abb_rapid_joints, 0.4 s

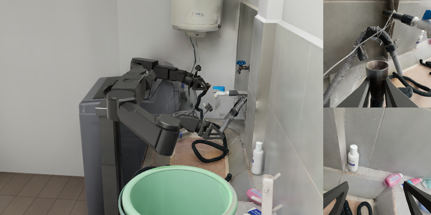R joints -89 53 110 -141 -46 -84 46, 540 -227 223, 94 -1 -34, 9 -96 26, 90. L joints 100 -102 -103 123 88 -5 -15, 478 360 249, 85 -44 -29, -45 -89 2, 21. Torso joints 32. Base. Camera 462 -1588 834, -12 93 -34, 99 12 0
T_ROB_R: MoveAbsJ [-88.9,53.4,110.3,-141.1,-45.8,-84.1,46.4], vmax, fine, tool0;
T_ROB_R: g_MoveTo 89.6;
T_ROB_L: MoveAbsJ [100.1,-101.6,-103.1,122.7,87.5,-5.4,-15.1], vmax, fine, tool0;
T_ROB_L: g_MoveTo 20.8;
Set_torso [31.9];
Set_base [0.0,0.0,0.0];

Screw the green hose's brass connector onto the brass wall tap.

T_ROB_R: g_MoveTo 90.4;
T_ROB_L: MoveAbsJ [100.6,-100.0,-101.6,111.6,90.5,-13.3,-19.4], vmax, fine, tool0;
T_ROB_L: g_MoveTo 0.0;
Set_base [-0.2,0.0,0.0];
